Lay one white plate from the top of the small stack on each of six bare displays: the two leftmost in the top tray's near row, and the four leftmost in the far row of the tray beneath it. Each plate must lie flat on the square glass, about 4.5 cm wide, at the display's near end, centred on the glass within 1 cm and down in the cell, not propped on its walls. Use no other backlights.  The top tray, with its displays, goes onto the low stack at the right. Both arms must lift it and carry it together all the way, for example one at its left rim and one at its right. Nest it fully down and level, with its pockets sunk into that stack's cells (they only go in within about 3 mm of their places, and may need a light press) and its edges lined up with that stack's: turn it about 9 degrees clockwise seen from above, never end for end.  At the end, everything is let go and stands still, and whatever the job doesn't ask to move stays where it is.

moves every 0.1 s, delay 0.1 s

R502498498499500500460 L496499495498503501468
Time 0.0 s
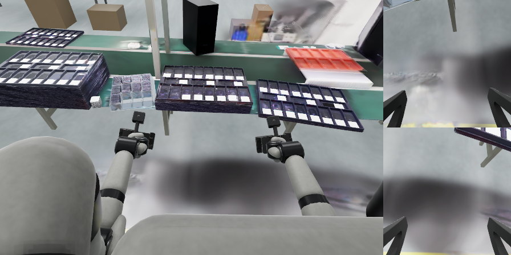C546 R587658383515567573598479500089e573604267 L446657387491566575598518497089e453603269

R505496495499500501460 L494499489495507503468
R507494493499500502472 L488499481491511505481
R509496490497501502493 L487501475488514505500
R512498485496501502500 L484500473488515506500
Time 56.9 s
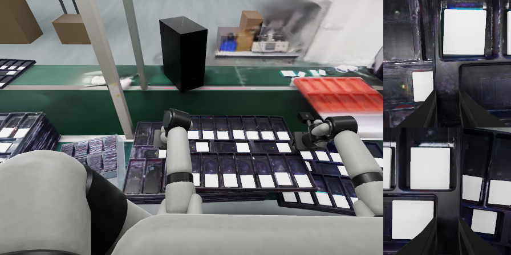C547 R606650367499590544600501501023e594589269 L481651367499592539600501500024e493602271

B499481497
B499481497
B500481497
B500481497
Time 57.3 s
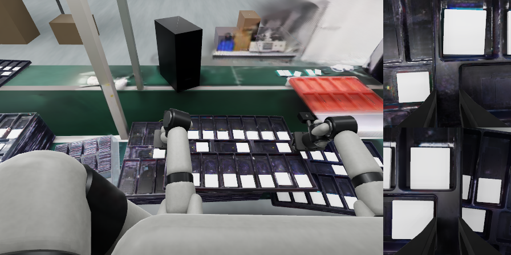C546 R607646369499590544600501500023e594585270 L481647369500592539600501499024e493598273

B500480498
B499480498
B499480497
B499480497
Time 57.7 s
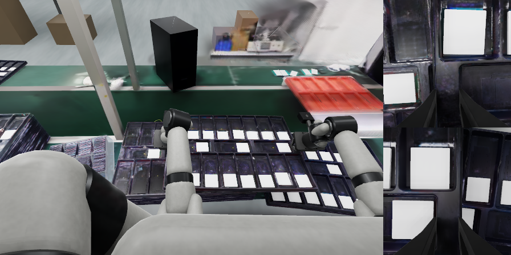C547 R608651369499590544600501502023e596590270 L483652367499592539600501501024e496602272

B500481497
B500481497
B500481497
B499481497
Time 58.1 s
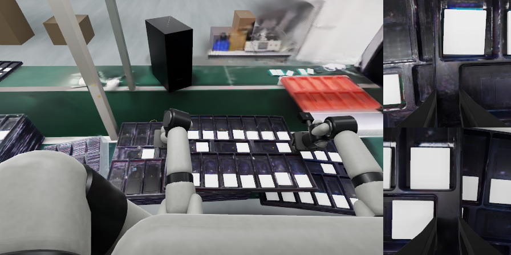C546 R609649370499590544600501500023e596588272 L484650370500592539600501499024e495600274

B499480497
B499480497
B500480497
B500480497
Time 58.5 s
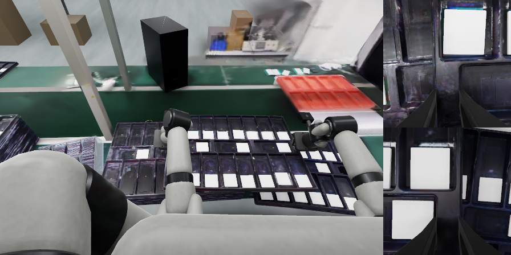C547 R608651370499590544600501502023e596590271 L483652368499592539600501501024e495603272

B500481497
B499481497
B499481497
B499481497
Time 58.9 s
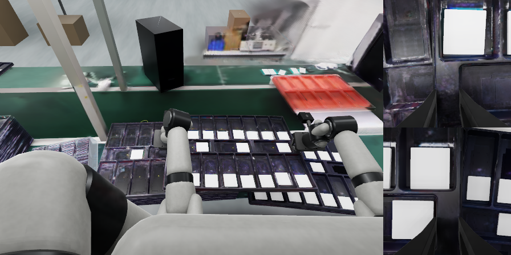C547 R610653367499590544600501501023e597592268 L484653366499592539600501500024e497604271

B500480497
B500480497
B500480497
B499480497
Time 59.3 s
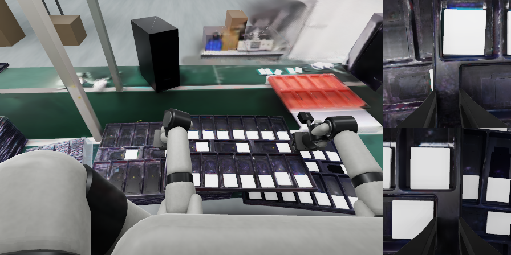C546 R607648371499590544600501502023e595587272 L482648369499592539600501501024e494599274

B499481497
B499481497
B500481497
B500481497
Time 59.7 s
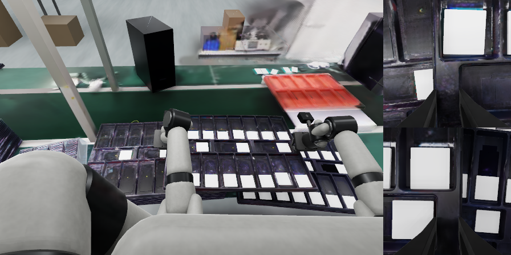C546 R608650367499590544600501500023e594589268 L482650367500592539600501499024e494601271

B500480497
B500480497
B499480497
B499480497
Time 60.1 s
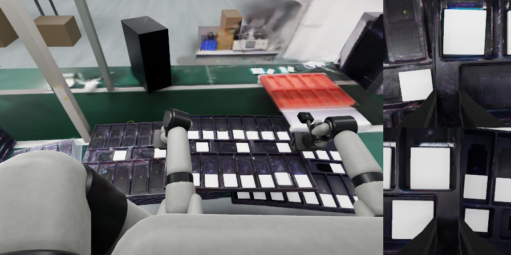C547 R609648369499590544600501501023e597587270 L484648368499592539600501500024e496599272

B499481497
B500481497
B500481497
B500481497
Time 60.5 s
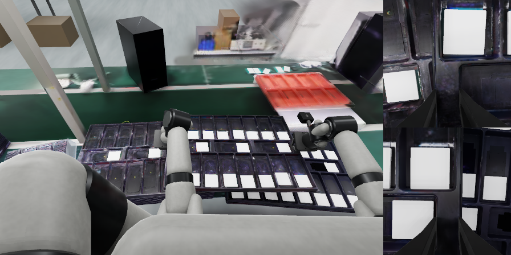C547 R608652371499590544600501501023e595591272 L483652370499592539600501500024e495603274

B499480498
B499480497
B499480497
B500480497
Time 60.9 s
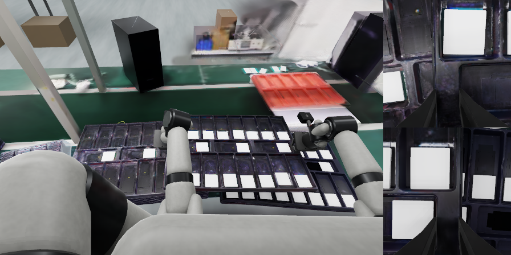C546 R607645373499590544600501501023e595584275 L481646372499592539600501501024e494597277

B500481497
B500481497
B500481497
B499481497
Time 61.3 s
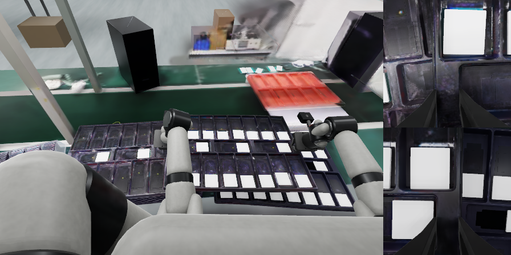C547 R604651365499590544600501500023e591590266 L479651365500592539600501499024e490602269

B499480497
B499480497
B500480497
B500480497
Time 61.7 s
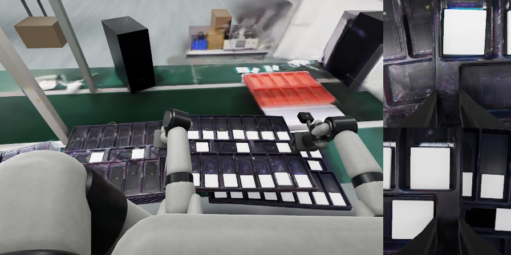C547 R610654372499590544600501501023e598593273 L485654371499592539600501500024e497605276

B500481497
B500481497
B499481498
B499480497
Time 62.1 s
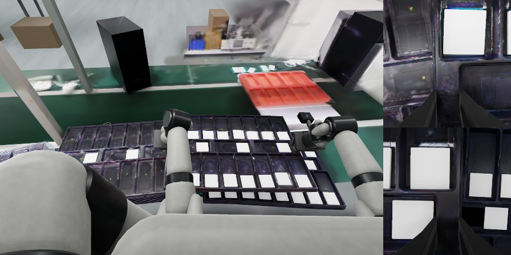C546 R606651368499590544600501501023e593590269 L480651367499592539600501500024e492602272

B499480497
B500480497
B500480497
B500481497
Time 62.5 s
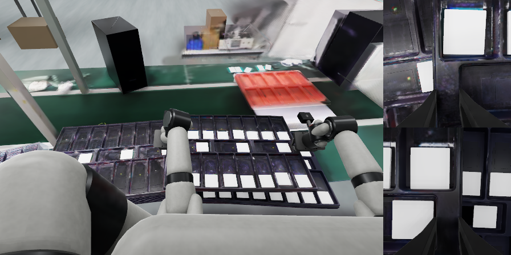C546 R609651369499590544600501500023e596591270 L484652369500592539600501499024e495603274

B500481497
B499481497
B499480497
B499480497
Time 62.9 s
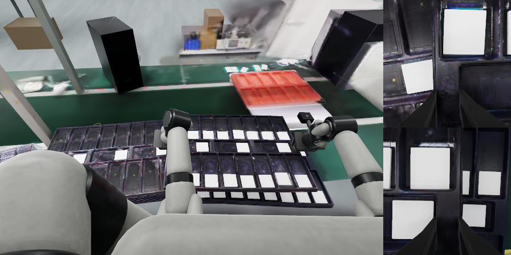C546 R607649367499590544600501500023e594588269 L482650367500592539600501499024e494601272

B500480497
B500480497
B500481497
B500481497
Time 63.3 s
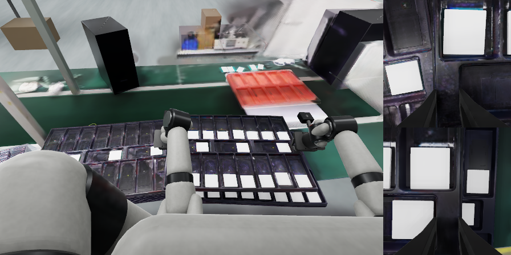C546 R608653367499590544600501501023e595592268 L482654366499592539600501500024e494604271

B499481497
B499481497
B499480498
B500480498
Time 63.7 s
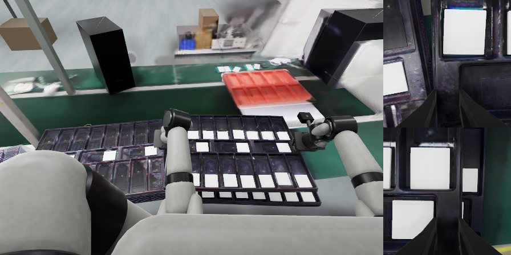C546 R609650370499590544600501501023e596589271 L484650369499592539600501500024e496601273

B500480497
B500480497
B500480497
B499481497
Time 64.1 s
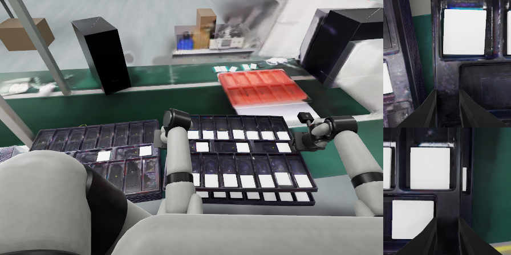C547 R613651368500590544600501499023e598591270 L487652369500592539600501498024e498603274

B499481497
B499486498
B500490499
B500495499
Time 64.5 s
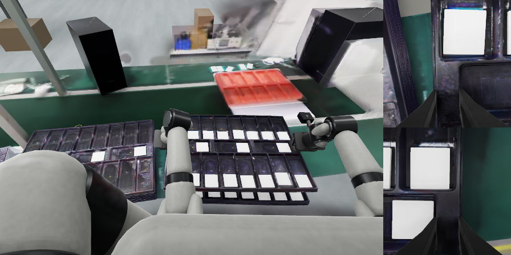C547 R608652367499590544600501501023e595591269 L483652366499592539600501500024e495603271

hold
hold
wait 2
R501504499 L502504499
R503509498 L503508498
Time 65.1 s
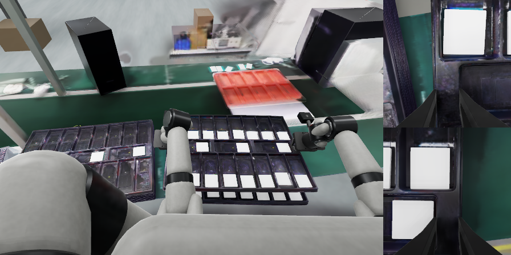C547 R607652367499590544600501501023e595591269 L482652366499592539600501500024e495603271

R505516497 L505515497
R506520497 L506519495
R505516497 L505516495
R503513498 L503513496
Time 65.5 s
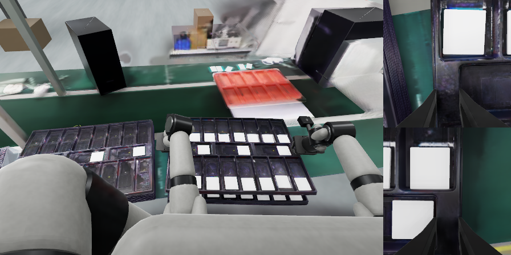C547 R610658366499590543600501500023e595591269 L484658365499592539600501499024e497603270

R501511500 L502512498
R501509501 L501511499
R502509500 L501510498
R501504501 L501505499
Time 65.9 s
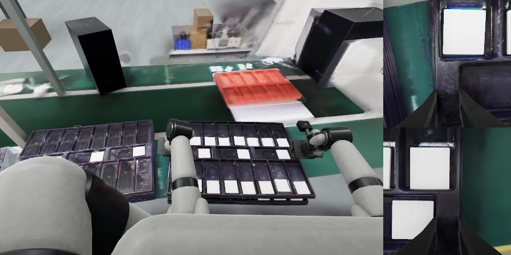C547 R610662366499590543600501500023e594592269 L485662365499592539600501499024e498603269

R500503502 L501505499
R501504502 L501506500
R500506502 L500508500
R500506501 L500507499
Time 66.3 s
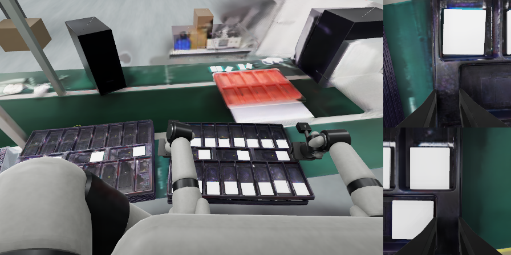C547 R610664365499590543600501500023e594592269 L485664365499592539600501499024e499603269

R500503502 L500504499
R500499503
R500498503
R500498503
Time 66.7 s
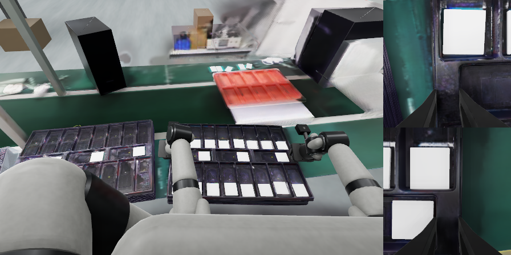C547 R610666365499590543600501500023e593592269 L485665365499592539600501499024e499603269

R500498503
R500498502
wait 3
R499505500 L499505500
R498510500 L498510500
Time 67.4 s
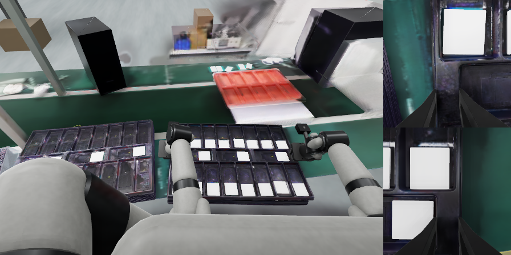C547 R610665366499590544600500501023e593592269 L485665365500592539600501500024e499603269

R498509499 L498508499
R500508499 L499506499
R500506501 L500506501
R500504501 L500505501e493502501
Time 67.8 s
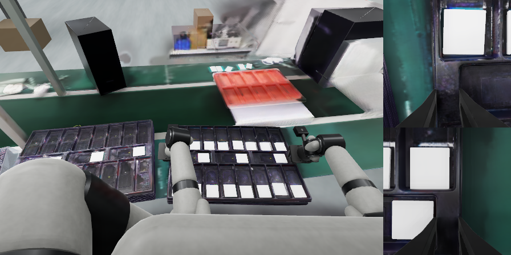C547 R610669366499590544600501501023e592592270 L484669365500592539600500500024e499603269

R500504500 L500504500e491502501
R498504501 L499503501
R499505501 L498504501
R500504501 L498504502
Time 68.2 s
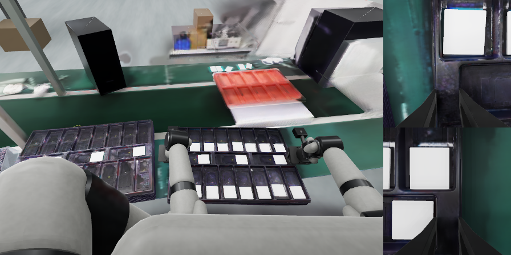C547 R610671366499590544600500501023e591592271 L485671364500592539600500500024e498603269

R499505500 L499504501
R499505500 L499504501
R499503500 L499502501
Le494501501
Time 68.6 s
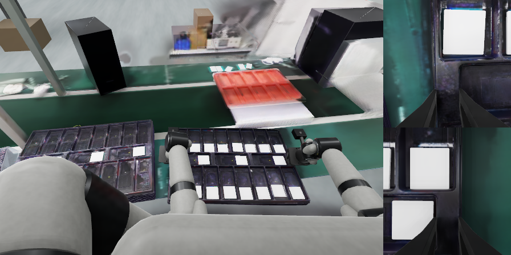C547 R610673366500590544600500501023e591592272 L485673365500592539600500500024e498603269

L498499501e494501501
L498499501
L498499500
hold
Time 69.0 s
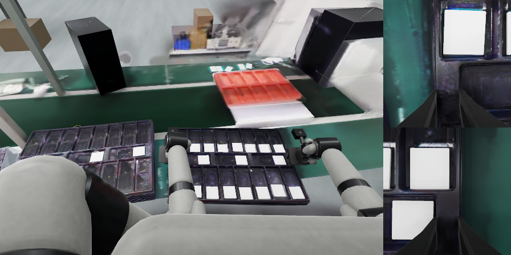C547 R610673366500590544600500501023e591592272 L485673365500592539600500501024e497603269

hold
R499500499500500501519 L499499500499500501519
R499499499500500501519 L499498501500500501519
R500499499499500500517 L499498500500500501517
hold
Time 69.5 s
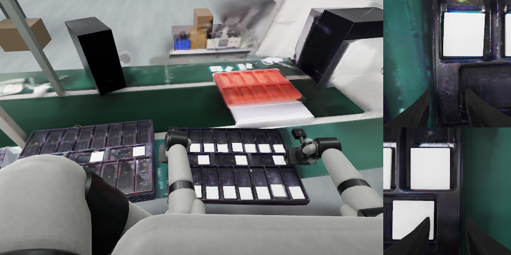C547 R610673366499590544600501501040e591592272 L485672365500592539600500500040e497603270

L499501498
L499501498
L500501498
hold
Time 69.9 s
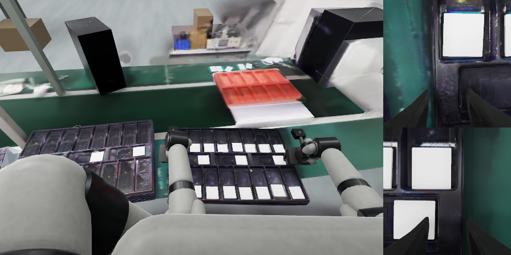C547 R610673366499590544600501501041e591592272 L485672365499592539600501500041e497603270

hold
hold
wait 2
R500499500 L500489500
R500498500 L500479501
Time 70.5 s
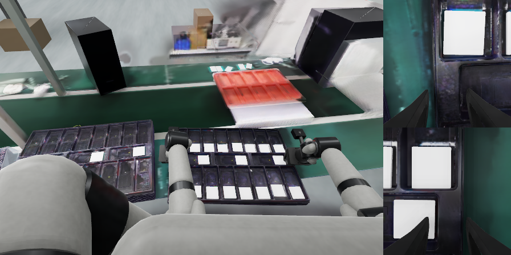C547 R610673366499590543600501501041e591592272 L485672365499592539600501500041e496604270

R500497500 L498472508503508500500
R499496500 L496472512504515499500
R500496499 L489475513504518500500
R501496499 L489476515505519501500
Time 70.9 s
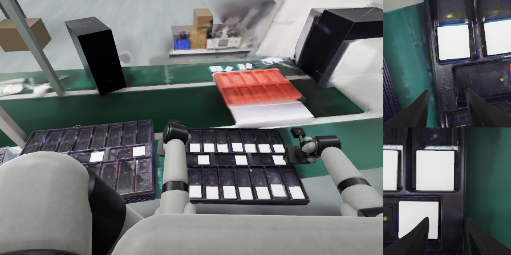C547 R609671367498590544600501502041e591592272 L484663367505591541599500487041e489605268

R501496499 L491481508503520502500
R502495498 L493485502501520503500
R502493498 L492491495498519505500
R503493498 L492494490497518507500
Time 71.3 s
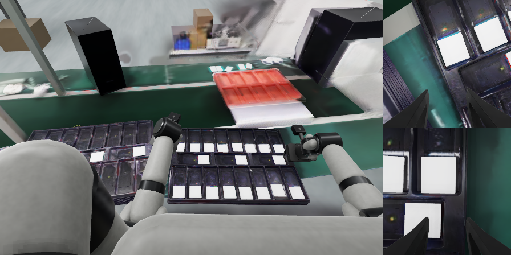C547 R608668368498590544600502502041e591592272 L482656369513590541592504461041e471606269

R503496496 L492495488497518507500
R503496496 L491496488496518507500
R503494496 L490496489496518508500
R503493497 L492494490497519507500
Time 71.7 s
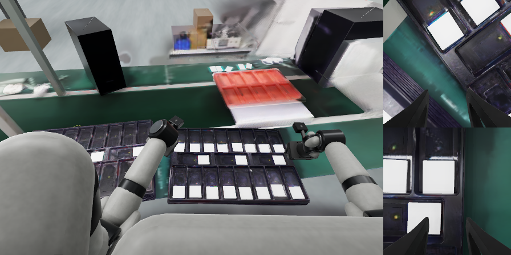C547 R608665368498590544600501502041e592591271 L479655363513594532579510440041e456602269

R503492497 L493494490497519507500
R503492496 L492495488496518507500
R502492496 L493495488496518507500
R502492495 L491494489497519507500
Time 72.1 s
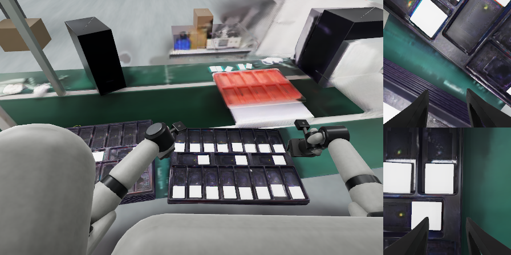C547 R608661368498590545600501502041e593591270 L477654358511596524560513421041e443596270

R502492494 L491495489497519507500
R503492494 L491495489497518507500
R503493494501500500500 L490495488496518507500
R502493494 L489494487496518507500
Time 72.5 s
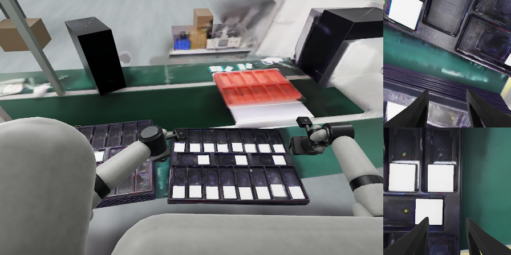C547 R608656367498589545600502502041e595591268 L475653353507598518536514408041e434588270

R502495492 L480495482496515507500
R501495493 L473495477496513507500
R502496494500501499500 L473497478496510506500
R502497494 L474500477496506503500
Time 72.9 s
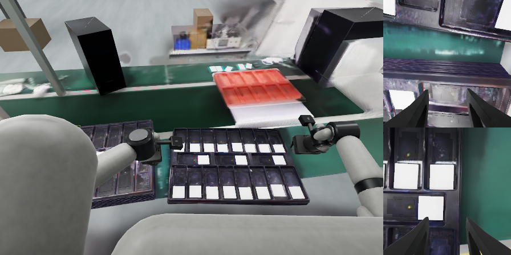C547 R608653366497589546600502502041e596592266 L467651347500599514515514402041e425580267

R501497493501501499500 L473501475496503501500
R502497493 L467500476497501502500
R502500494 L477500485
R502500494 L480500484498500501500
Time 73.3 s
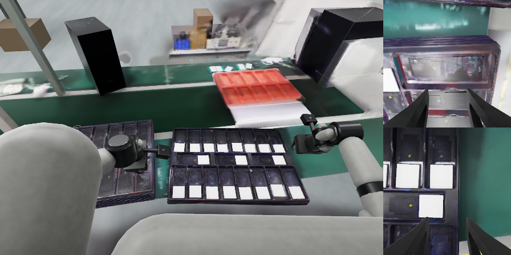C547 R608651365498588547600501502041e596593264 L456651338498600509511510401041e417573261

R502497493 L477499482499499500500
R502496493501501500500 L466499479498498502500
R502499494 L477501484e489475496
R501501493 L480500484e490472498
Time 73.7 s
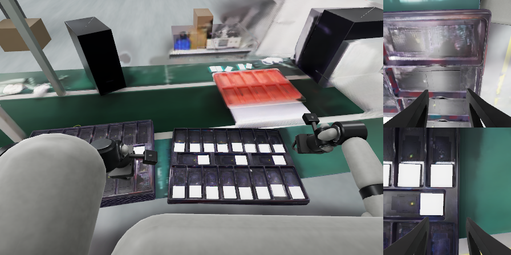C547 R608649364498588548600501501041e596593262 L447651332497600508513508401041e412566257

R501499493 L475497484499499500500
R502497493501501499500 L464496482499497503500
R502499494 L478500484
R501502493 L481500484
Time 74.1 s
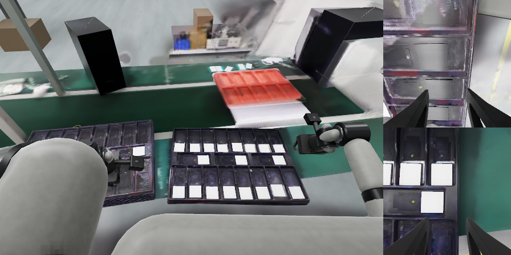C547 R608647362498587549600501501041e596594260 L437650325495600506516507401041e408554255

R501501493 L476498484499499500500
R501498494501500499500 L465497479498498502500
R502499495 L477498487
R501501494 L477499485498498501500
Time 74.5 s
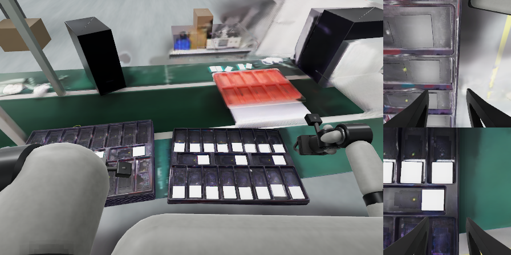C547 R608647361499587550600501501041e596595258 L428650319495600505517506402041e406543255

R502500494 L476499483
R502498494501501500500 L465497478498497501500
R502500495 L475495490499498502500
R501501494 L478495490500498502500
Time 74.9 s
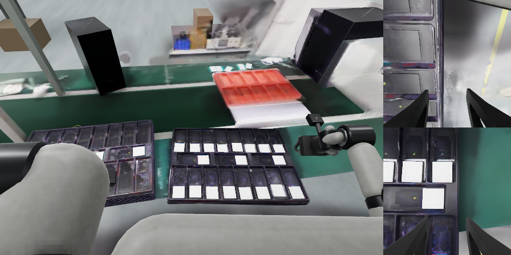C547 R608645360499586551600501501041e596595257 L418650312494600502519504402041e407534256

R500501494 L476497485500498500500
R501500494 L467497479498497501500
R501501495 L475495490
R502501495500501499500 L480495491
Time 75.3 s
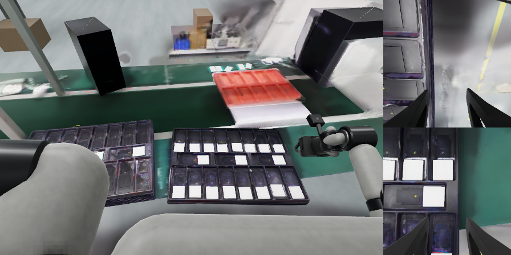C547 R608645359498586551600501501041e596596256 L408650305493600501522502403041e408528256

R502501495 L479497488500499500500
R501501495 L474498483498497501500
R500501495 L478497489
R501501496501500500500 L488498493
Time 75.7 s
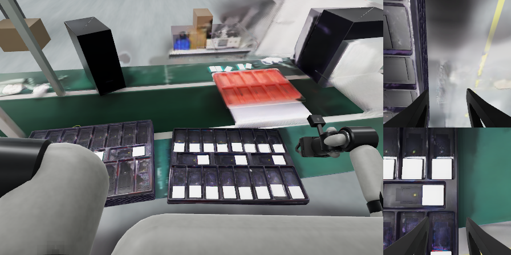C547 R608645358499586552600501501041e596596255 L400650300492600500523502403041e409524256

R501501496 L490498494500499500500
R501502496 L492498494
R500500498 L491499494499498500500
L492498496
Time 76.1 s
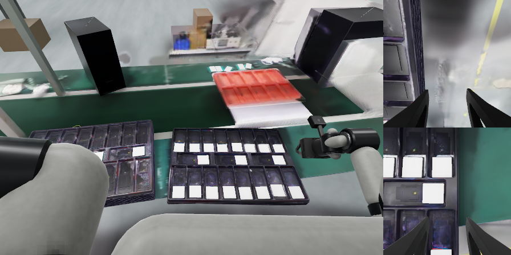C547 R608645357499586552600501500041e596596254 L396649298492600499524501403041e409523256

Re505497497 L494499496
R501501498e505497497 L494499495
R503500498 L493499494
R501502498 L494499495
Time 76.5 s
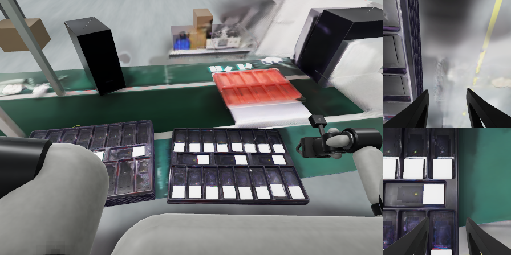C547 R608644357499585552600501501041e597596253 L394649296492600499525501403041e409523256

R500501499 L497499497
hold
hold
hold
